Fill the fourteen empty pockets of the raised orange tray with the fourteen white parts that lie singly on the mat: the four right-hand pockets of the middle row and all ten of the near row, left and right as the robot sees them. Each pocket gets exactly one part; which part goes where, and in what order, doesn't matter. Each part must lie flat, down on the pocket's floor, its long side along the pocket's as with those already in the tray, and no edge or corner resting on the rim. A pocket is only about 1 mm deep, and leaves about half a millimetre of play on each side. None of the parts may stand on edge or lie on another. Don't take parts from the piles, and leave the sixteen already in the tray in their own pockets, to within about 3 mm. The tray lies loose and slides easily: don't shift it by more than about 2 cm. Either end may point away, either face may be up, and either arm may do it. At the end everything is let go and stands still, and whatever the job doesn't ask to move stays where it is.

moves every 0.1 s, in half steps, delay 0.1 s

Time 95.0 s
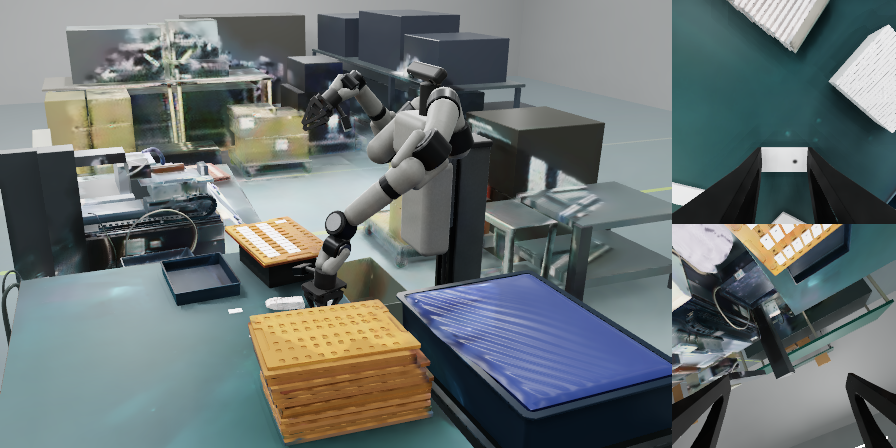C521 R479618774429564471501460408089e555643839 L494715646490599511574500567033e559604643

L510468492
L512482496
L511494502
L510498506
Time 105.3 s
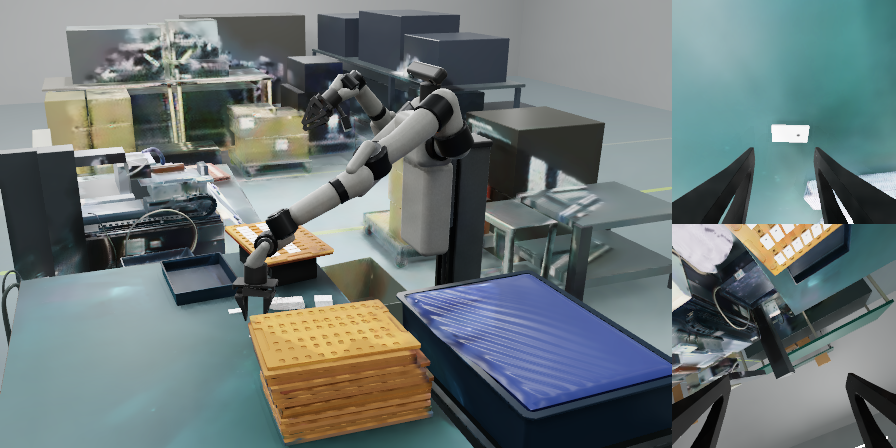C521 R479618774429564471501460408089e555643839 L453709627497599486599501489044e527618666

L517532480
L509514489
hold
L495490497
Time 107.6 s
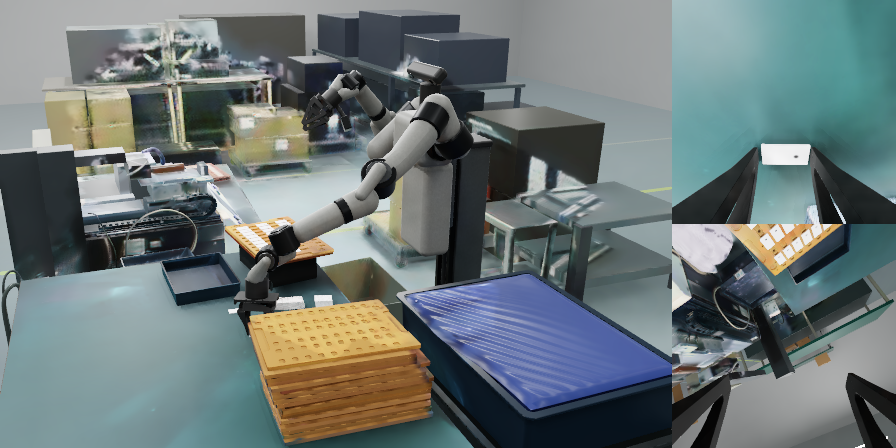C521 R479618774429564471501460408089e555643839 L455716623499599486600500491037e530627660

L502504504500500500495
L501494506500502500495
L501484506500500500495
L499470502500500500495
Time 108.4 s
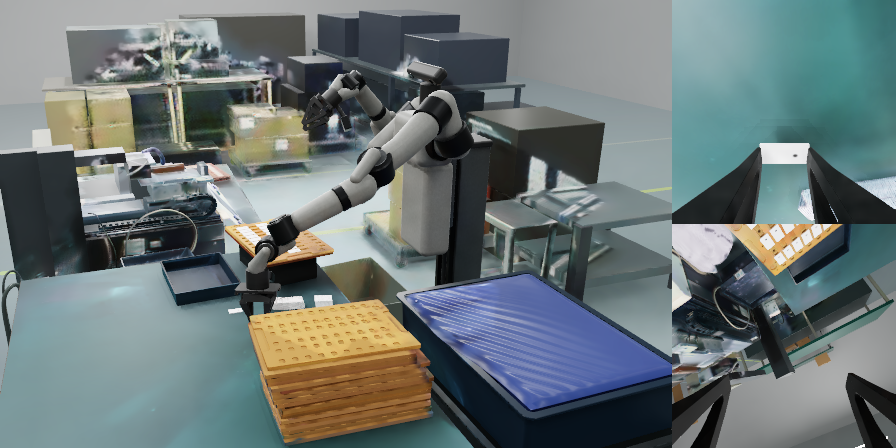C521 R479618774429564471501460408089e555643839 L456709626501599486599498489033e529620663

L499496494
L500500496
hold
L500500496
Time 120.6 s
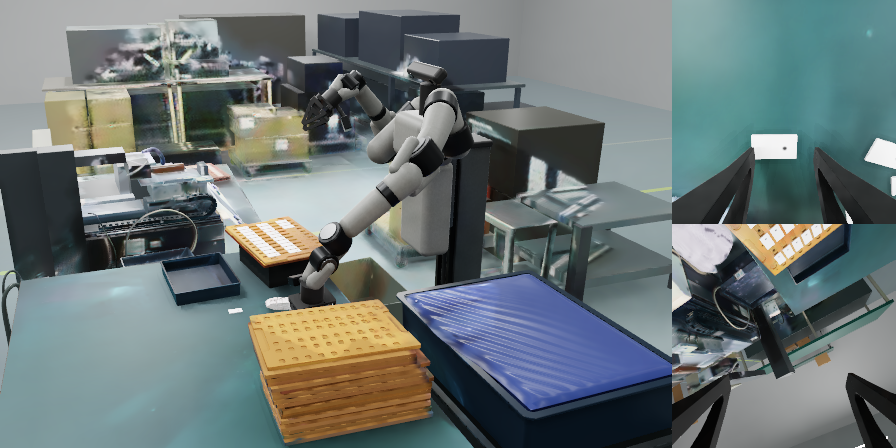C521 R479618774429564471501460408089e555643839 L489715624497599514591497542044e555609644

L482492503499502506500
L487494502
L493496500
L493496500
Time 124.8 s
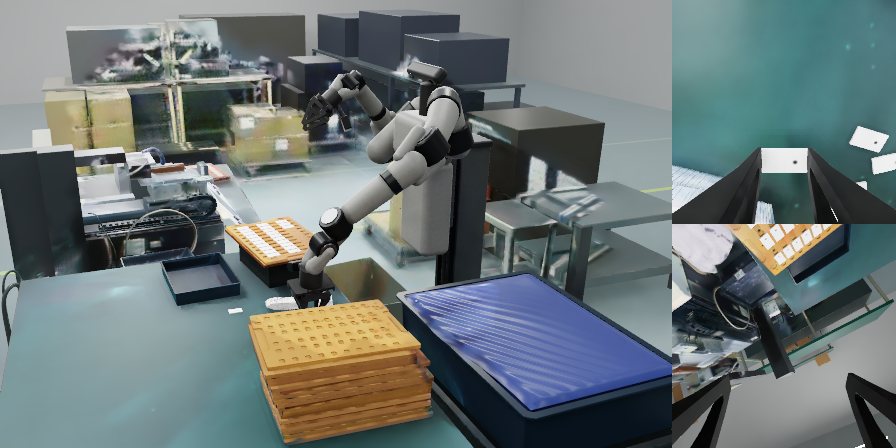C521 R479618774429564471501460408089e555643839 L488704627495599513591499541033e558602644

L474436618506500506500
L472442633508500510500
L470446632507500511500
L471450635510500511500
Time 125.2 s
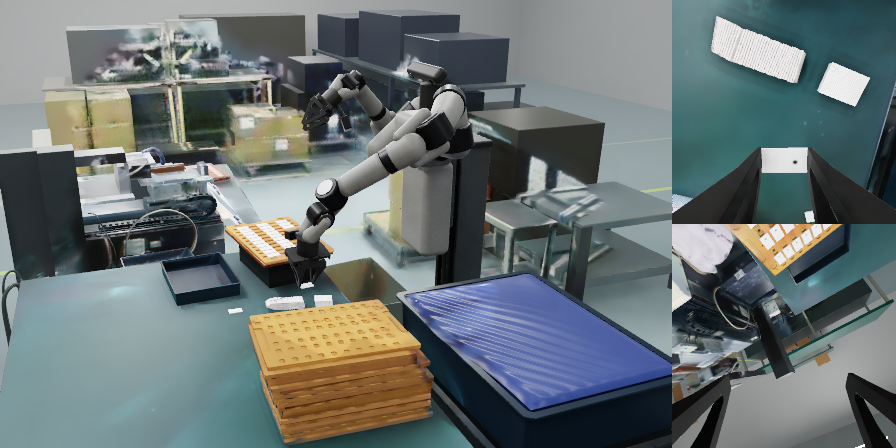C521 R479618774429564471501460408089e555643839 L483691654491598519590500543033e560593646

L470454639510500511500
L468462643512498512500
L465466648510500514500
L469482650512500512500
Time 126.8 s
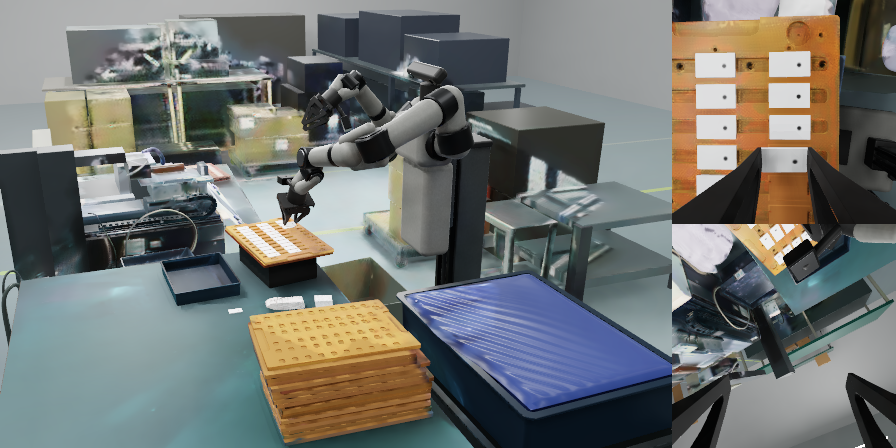C521 R479618774429564471501460408089e555643839 L469687742477590537589504546033e528608668

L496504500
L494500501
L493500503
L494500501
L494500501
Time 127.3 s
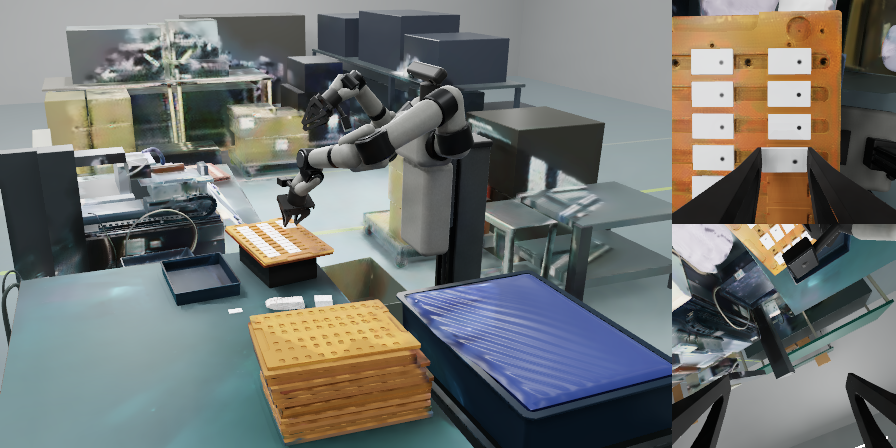C521 R479618774429564471501460408089e555643839 L469688742477590536589504546033e528608668

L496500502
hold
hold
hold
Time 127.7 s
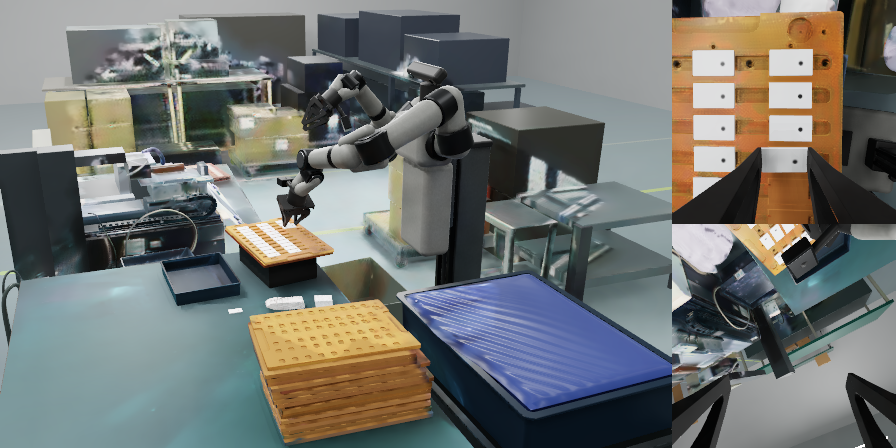C521 R479618774429564471501460408089e555643839 L469688742476590536588505546033e528609668

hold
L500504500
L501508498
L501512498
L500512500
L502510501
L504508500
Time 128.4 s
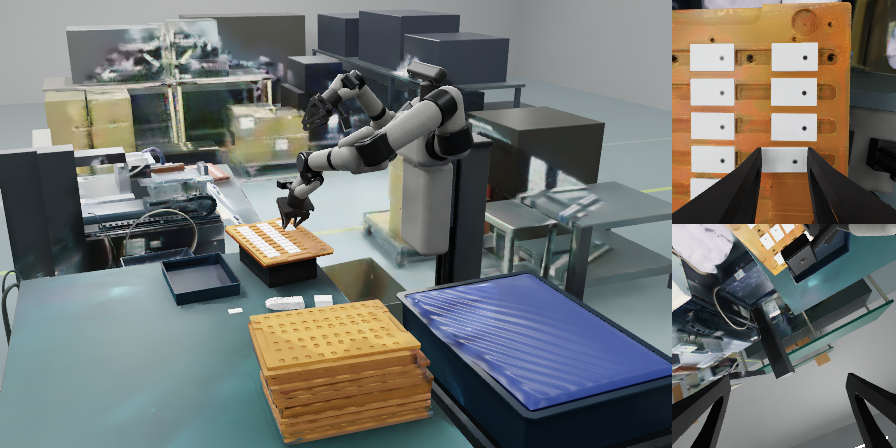C521 R479618774429564471501460408089e555643839 L468690741476590536588505547033e528610668

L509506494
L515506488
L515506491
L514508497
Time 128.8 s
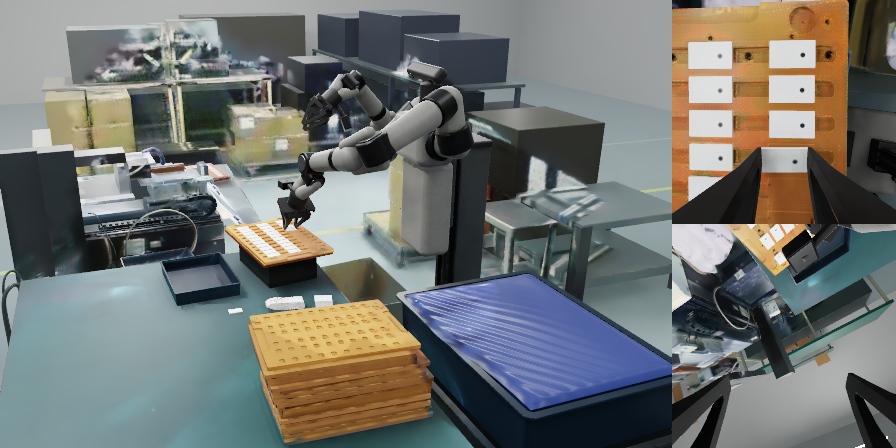C521 R479618774429564471501460408089e555643839 L469690741475590536588506546033e528610667

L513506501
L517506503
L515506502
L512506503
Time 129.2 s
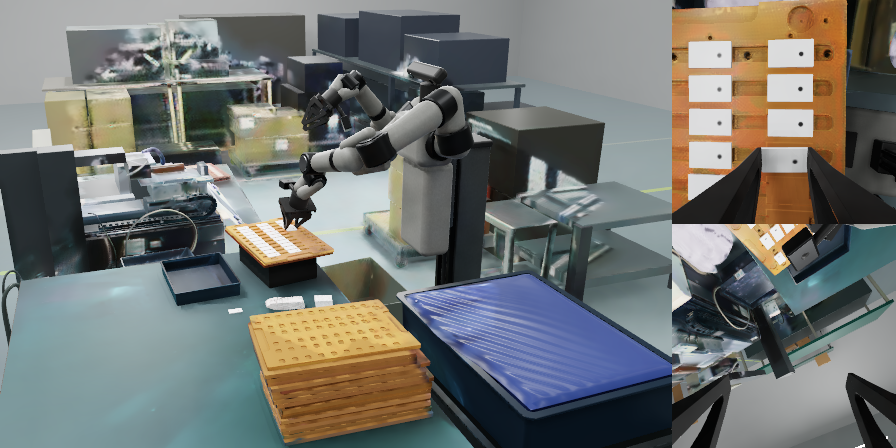C521 R479618774429564471501460408089e555643839 L470690741474589536588507546033e529610667

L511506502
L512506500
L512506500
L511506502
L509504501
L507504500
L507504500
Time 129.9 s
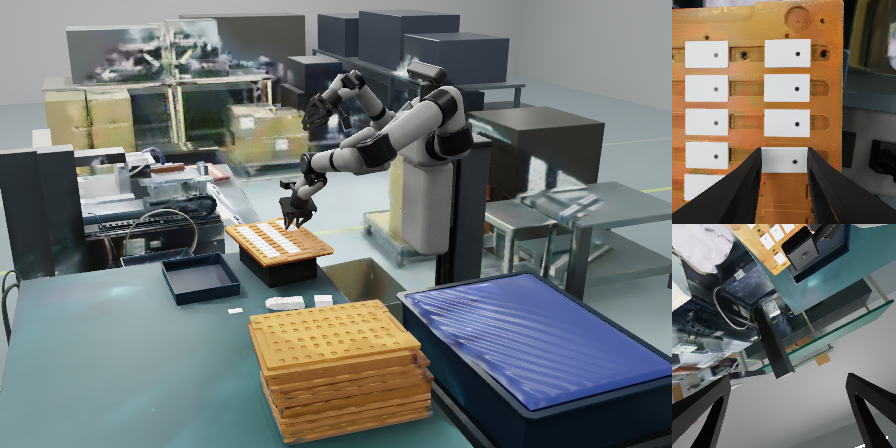C521 R479618774429564471501460408089e555643839 L470690741474589536588507546033e529610666

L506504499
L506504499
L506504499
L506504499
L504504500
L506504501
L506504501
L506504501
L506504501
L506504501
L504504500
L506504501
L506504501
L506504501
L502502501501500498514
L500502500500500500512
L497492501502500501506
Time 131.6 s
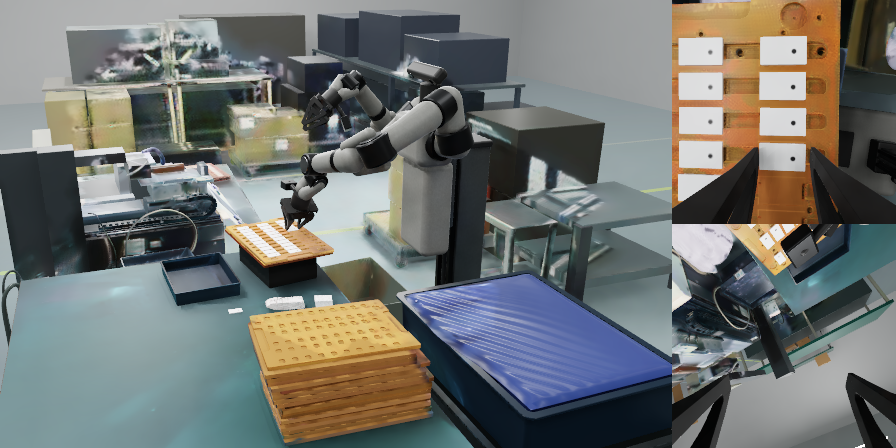C521 R479618774429564471501460408089e555643839 L471691741475590537588506547044e529610666

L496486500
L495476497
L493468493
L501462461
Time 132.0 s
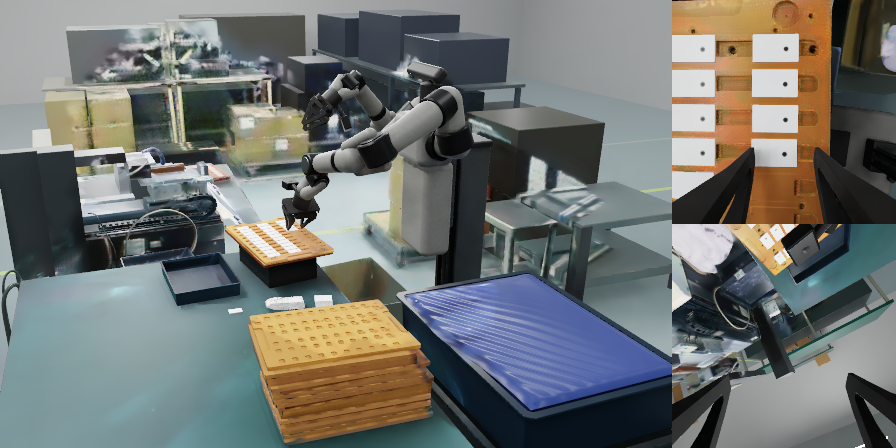C521 R479618774429564471501460408089e555643839 L473690741476590537588504546044e530609665

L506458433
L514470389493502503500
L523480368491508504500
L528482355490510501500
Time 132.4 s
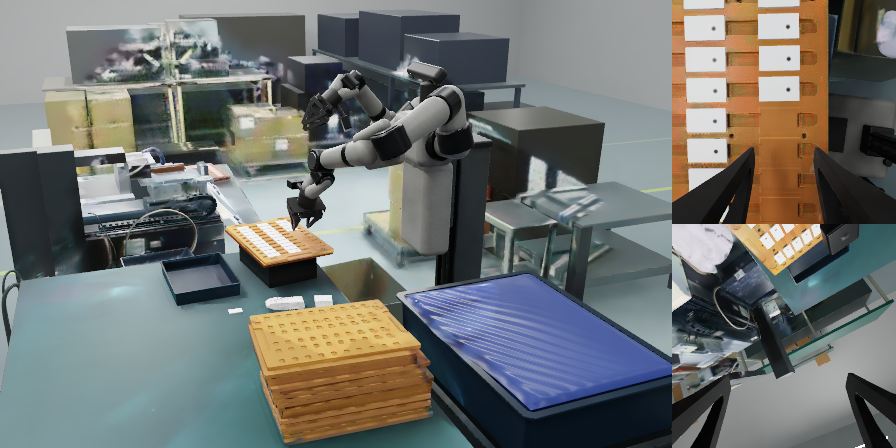C521 R479618774429564471501460408089e555643839 L479686726479591536590503544044e539602657

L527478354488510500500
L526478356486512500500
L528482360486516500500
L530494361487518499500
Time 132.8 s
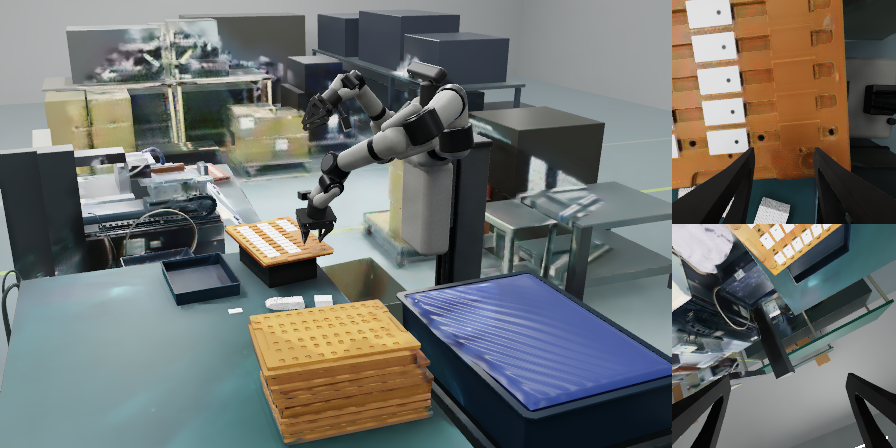C521 R479618774429564471501460408089e555643839 L488685698486594531594502535044e557591649

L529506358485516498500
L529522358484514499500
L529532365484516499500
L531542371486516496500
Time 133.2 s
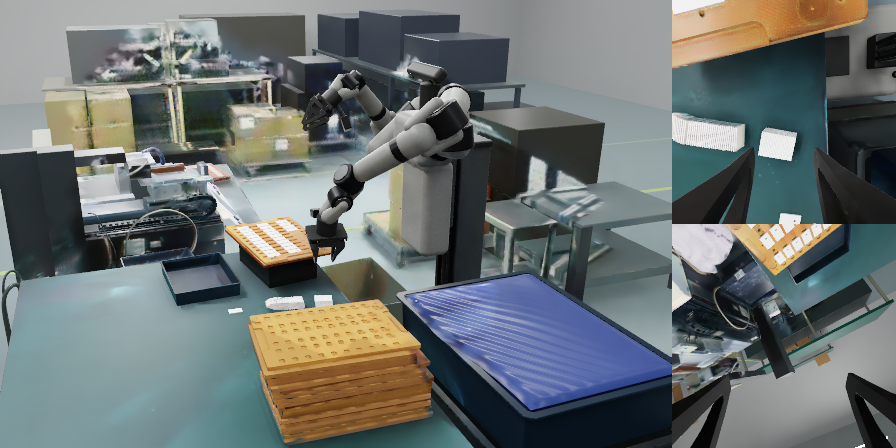C521 R479618774429564471501460408089e555643839 L497690671493597523597502523044e569588646

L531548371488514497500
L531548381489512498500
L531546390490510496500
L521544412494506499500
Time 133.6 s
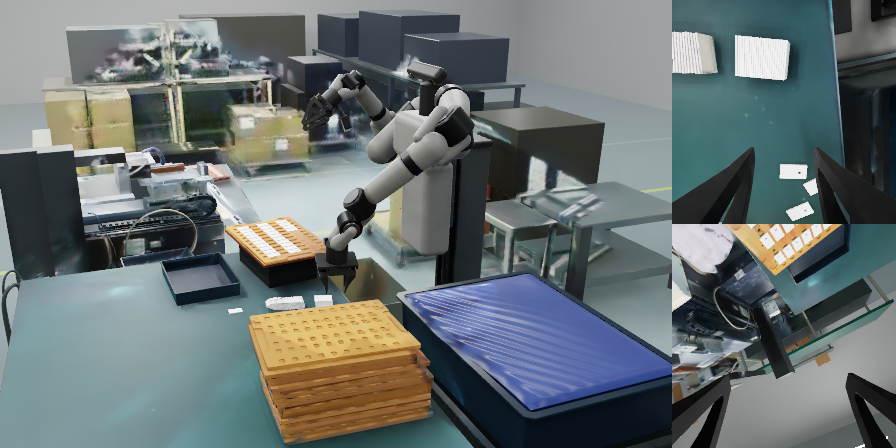C521 R479618774429564471501460408089e555643839 L505701646498599516599500515044e571591644

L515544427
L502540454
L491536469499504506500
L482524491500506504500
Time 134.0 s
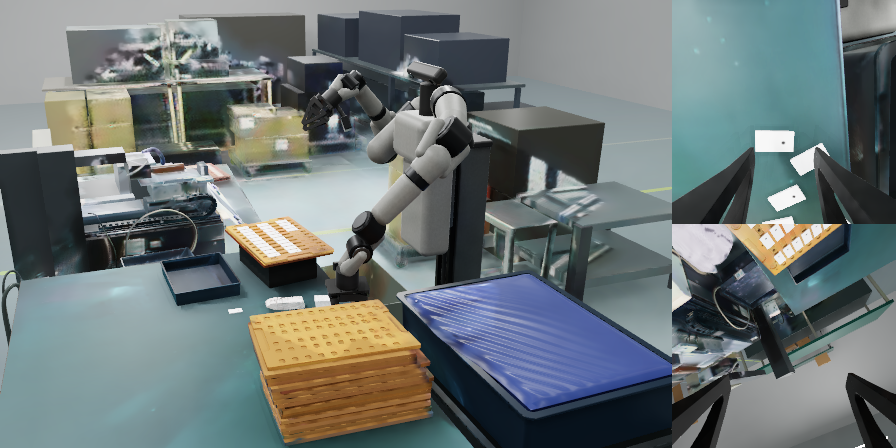C521 R479618774429564471501460408089e555643839 L511711633501599514599497514044e570597642

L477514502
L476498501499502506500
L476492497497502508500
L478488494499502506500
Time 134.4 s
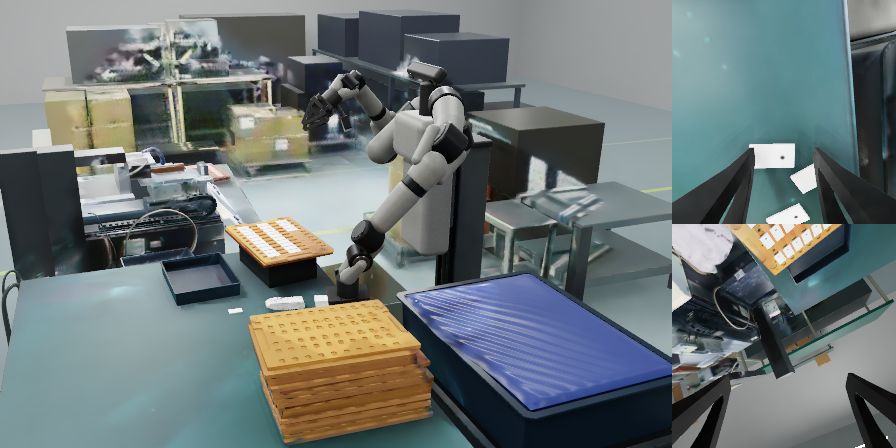C521 R479618774429564471501460408089e555643839 L511715633501599515599497513044e568600642

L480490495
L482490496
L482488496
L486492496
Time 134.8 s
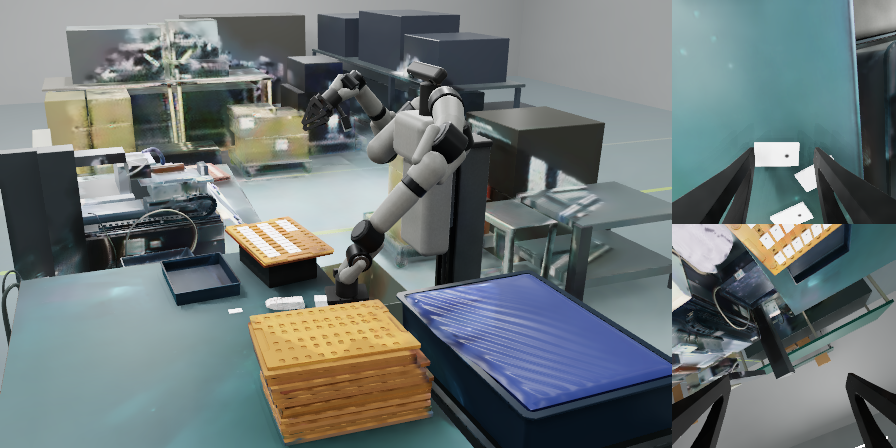C521 R479618774429564471501460408089e555643839 L510715633500599515599498513044e568600642

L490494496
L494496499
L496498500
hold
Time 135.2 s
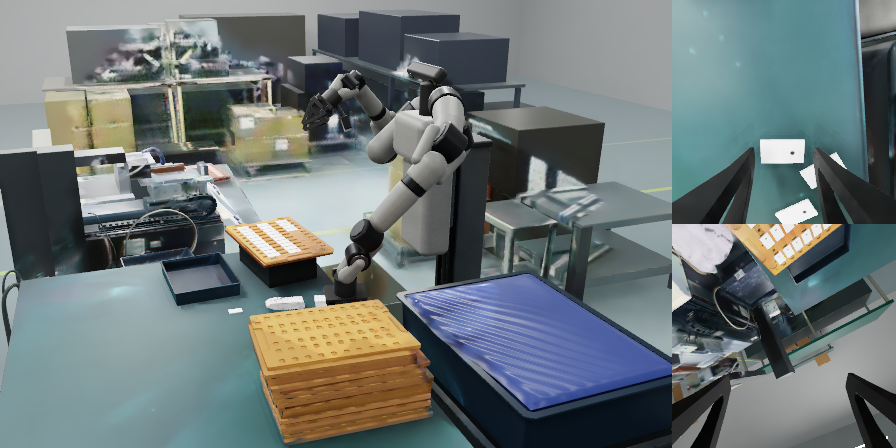C521 R479618774429564471501460408089e555643839 L510714633500599515599498512044e568600642

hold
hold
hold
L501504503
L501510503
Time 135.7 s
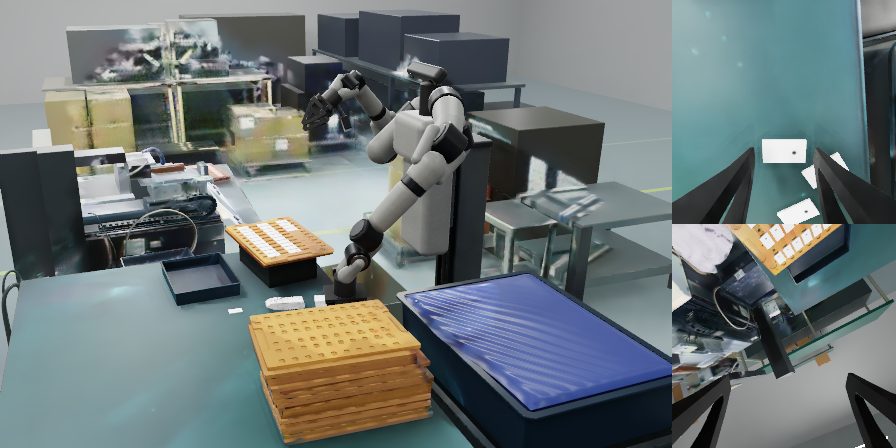C521 R479618774429564471501460408089e555643839 L509714633499599515599499512044e568600642

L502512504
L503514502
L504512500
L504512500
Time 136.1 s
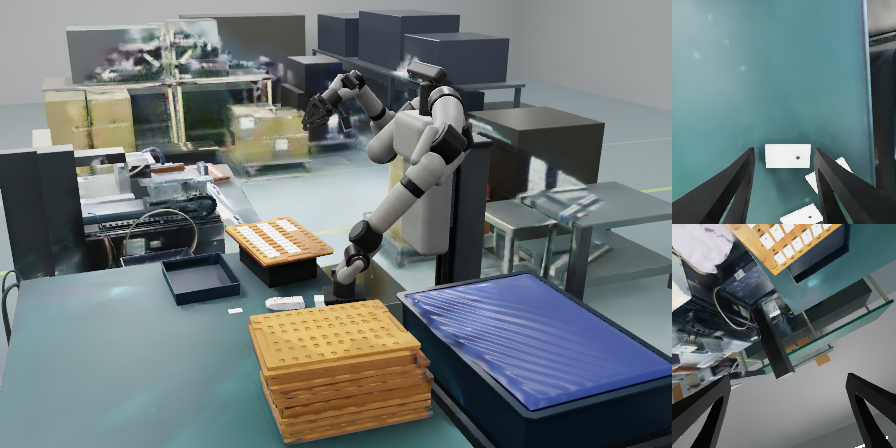C521 R479618774429564471501460408089e555643839 L509715633499599515599499511044e567601642

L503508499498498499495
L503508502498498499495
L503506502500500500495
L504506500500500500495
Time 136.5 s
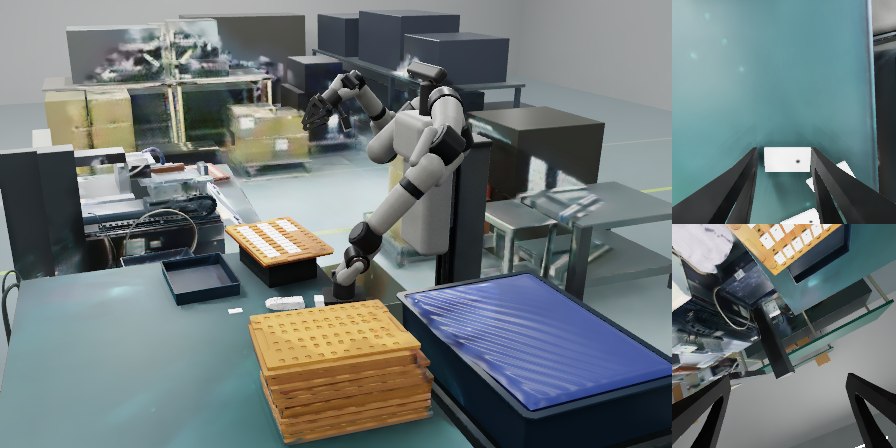C521 R479618774429564471501460408089e555643839 L508716633498599514599500512039e567602642

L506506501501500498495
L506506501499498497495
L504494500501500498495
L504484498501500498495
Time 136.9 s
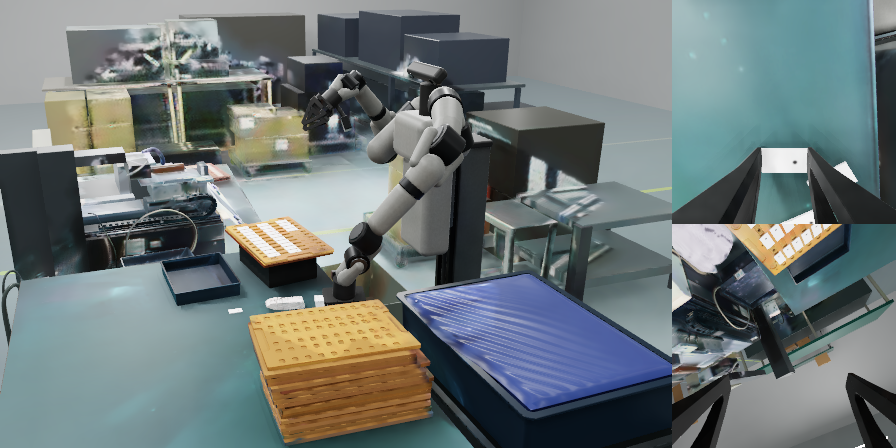C521 R479618774429564471501460408089e555643839 L508716633498599514599500512033e567601642

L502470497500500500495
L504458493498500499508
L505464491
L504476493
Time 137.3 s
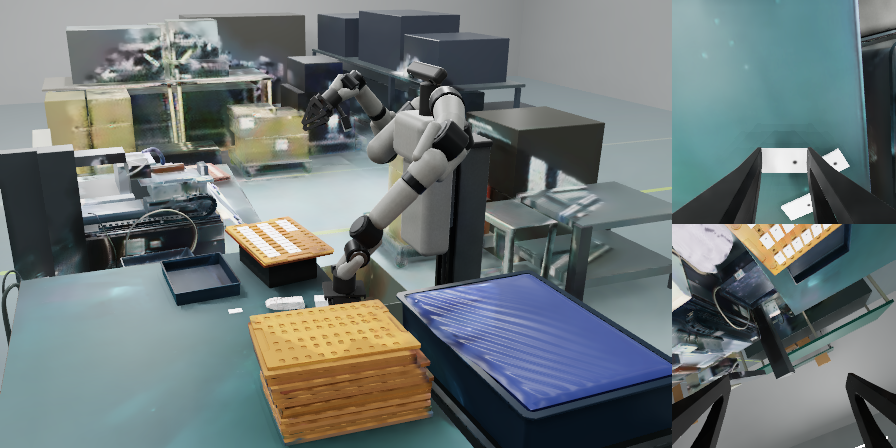C521 R479618774429564471501460408089e555643839 L508711633498599514599500511033e569599642

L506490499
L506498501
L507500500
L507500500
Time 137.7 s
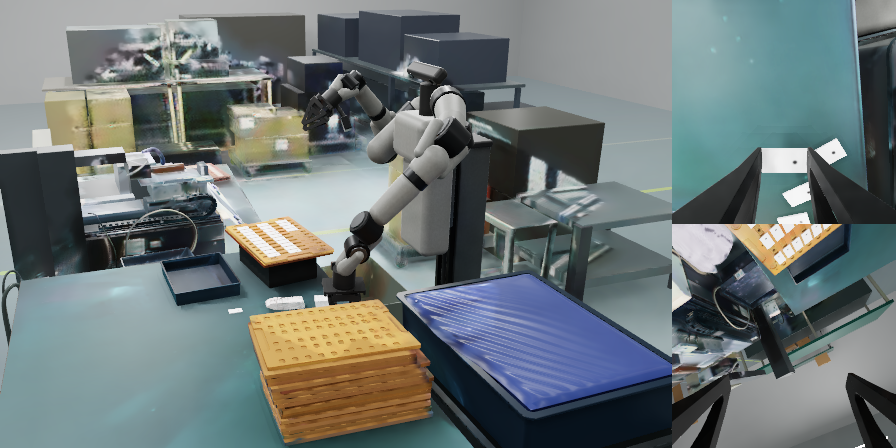C521 R479618774429564471501460408089e555643839 L508709632498599513599500511033e570597642

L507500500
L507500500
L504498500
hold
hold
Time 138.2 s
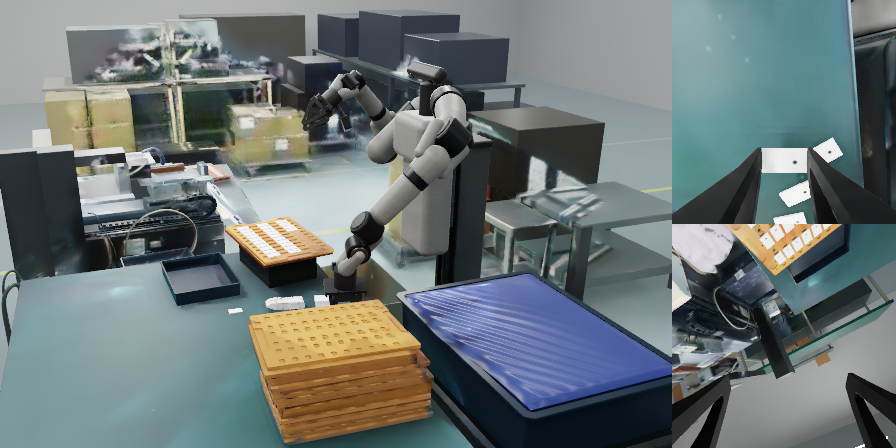C521 R479618774429564471501460408089e555643839 L509709632499599513599500511033e570597642

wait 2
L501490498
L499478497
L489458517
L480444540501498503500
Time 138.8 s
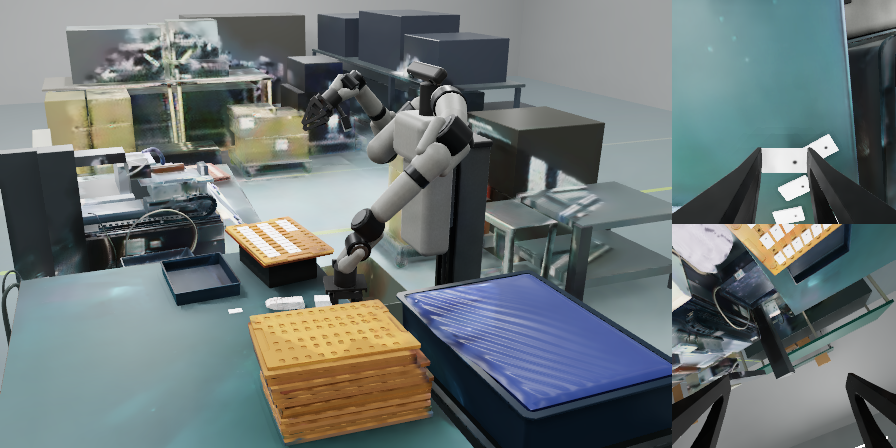C521 R479618774429564471501460408089e555643839 L509706633499599514599499511033e571595643

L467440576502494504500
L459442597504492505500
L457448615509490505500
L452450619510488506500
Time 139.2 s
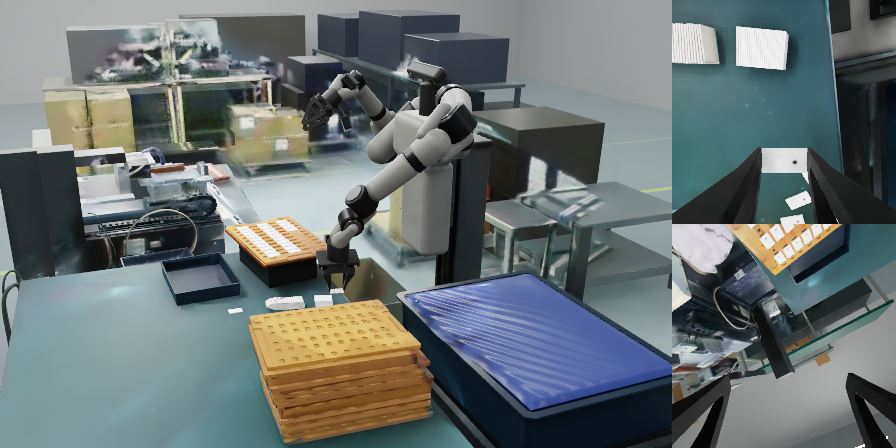C521 R479618774429564471501460408089e555643839 L504695649497598518599500516033e573589645

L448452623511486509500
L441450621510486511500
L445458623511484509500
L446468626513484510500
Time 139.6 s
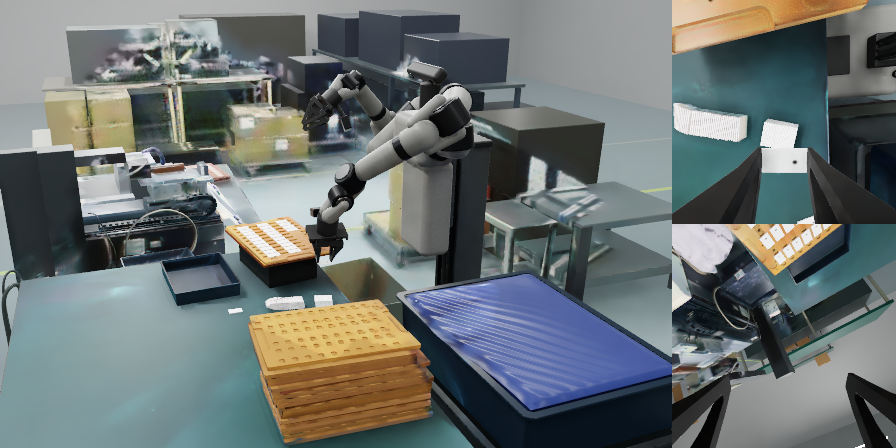C521 R479618774429564471501460408089e555643839 L495686674491596526596502527033e568586647

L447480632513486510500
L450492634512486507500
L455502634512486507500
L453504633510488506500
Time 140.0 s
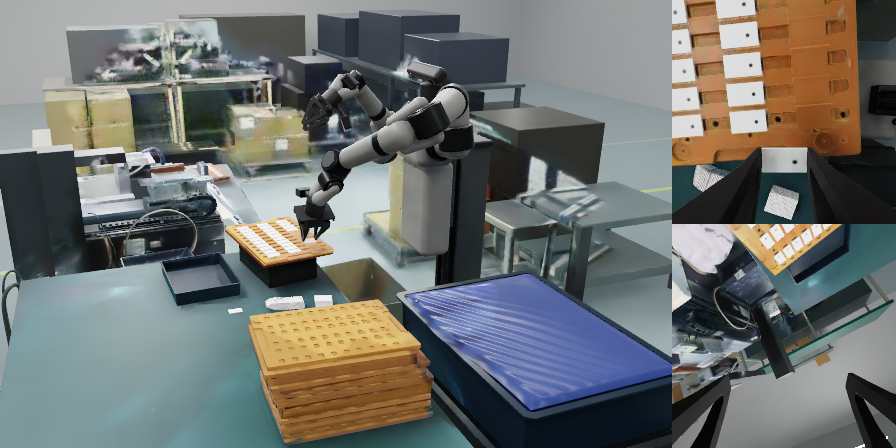C521 R479618774429564471501460408089e555643839 L484682700481593533592505539033e556589650

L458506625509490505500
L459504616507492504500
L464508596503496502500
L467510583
